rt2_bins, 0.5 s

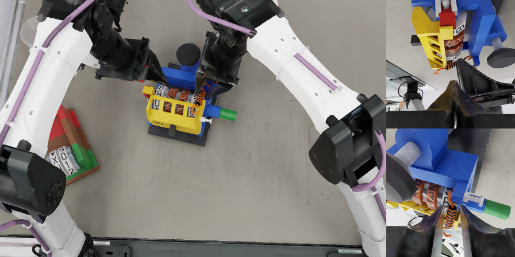R 352 50 118, 0 36 -93, -23 -91 -35, 23. L 342 135 189, 1 -26 -96, 97 -22 7, 0. Camera 14 6 891, 31 8 -95, 3 -100 -7

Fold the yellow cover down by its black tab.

0 128 128 127 127 128 127 212 128 128 128 128 128 128 255
